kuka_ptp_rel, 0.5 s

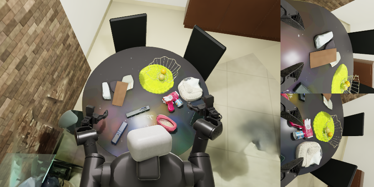R joints -4 -8 -18 -135 38 70 67, 483 -355 264, 80 17 -58, 24 -97 4, 92. L joints 7 8 18 -116 -12 46 -43, 485 324 117, 78 -25 -58, -30 -95 1, 92. Camera -19 25 1364, 45 0 -89, -1 -100 0

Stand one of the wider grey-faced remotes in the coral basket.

L: PTP_REL {A1 7.70, A2 4.95, A3 -4.60, A4 -6.90, A5 4.10, A6 0.92, A7 0.80}
